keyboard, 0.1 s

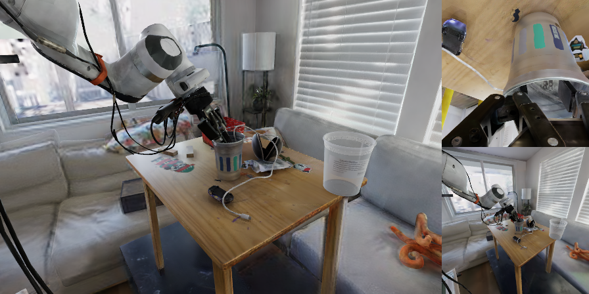R 6 259 663, 52 84 -12, 23 0 97, 41. Camera 367, -1 38 93, 100 3 0

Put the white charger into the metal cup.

> x1
